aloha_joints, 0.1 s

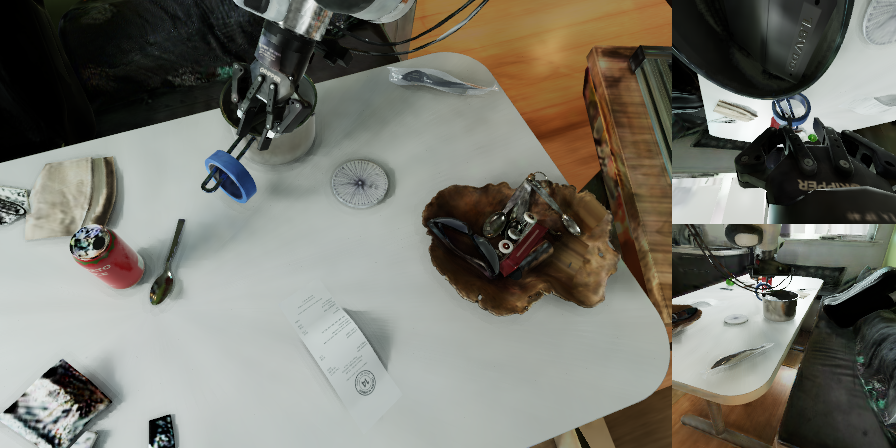R joints -16 51 25 -82 33 150 -86, 809 107 144, 36 53 -77, -83 56 -1, 42. Camera 640 525 680, 4 -46 -89, -100 -8 -1
[-0.283, 0.883, 0.428, -1.433, 0.569, 2.617, -1.504, 0.47]

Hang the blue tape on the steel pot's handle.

[-0.160, 0.784, 0.228, -1.446, 0.412, 2.493, -1.224, 0.79]
